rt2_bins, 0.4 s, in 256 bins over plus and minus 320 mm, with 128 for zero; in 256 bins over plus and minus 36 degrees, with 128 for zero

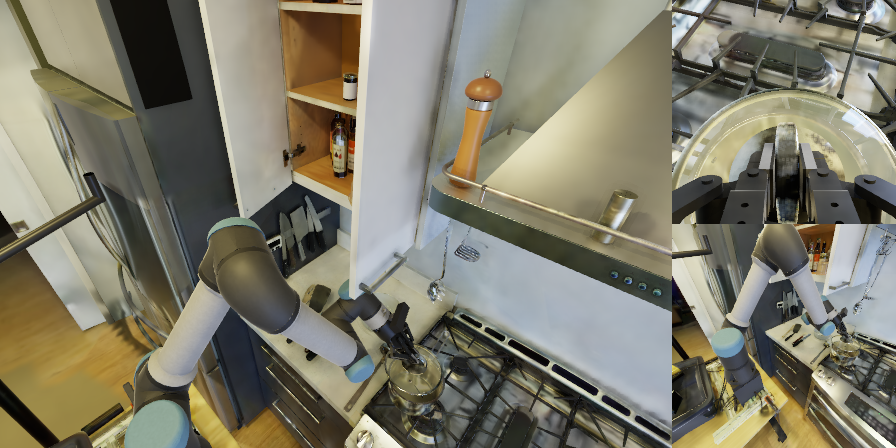R 610 -253 252, 24 -68 -69, -94 -33 1, 13. Camera 26 -485 1154, 59 56 -58, 68 -73 0

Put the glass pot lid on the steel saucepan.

0 132 125 116 135 131 129 255
